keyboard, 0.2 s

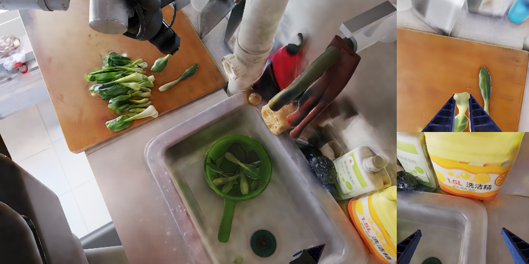R 273 602 -59, 63 59 50, 63 -1 -78, 103. L -63 649 481, 37 88 30, 63 0 -78, 18. Camera 854, 0 94 34, 100 0 0

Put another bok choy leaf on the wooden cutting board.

L> f10 x4
